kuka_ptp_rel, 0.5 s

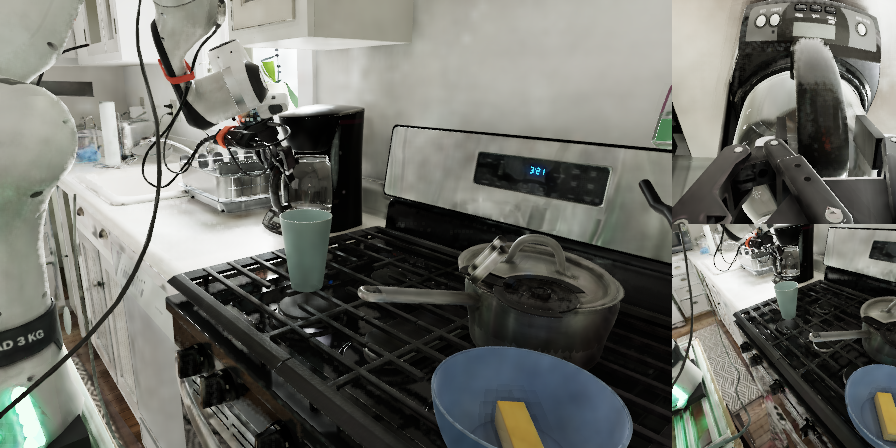R joints 29 33 6 -97 -34 150 56, 644 424 144, 44 5 -89, -10 99 1, 53. Camera -10 -605 379, 60 75 -28, 78 -63 0

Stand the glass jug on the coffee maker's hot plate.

PTP_REL {A1 0.23, A2 -11.88, A3 2.40, A4 -9.16, A5 2.00, A6 -3.37, A7 0.49}
GRIP(53.2)
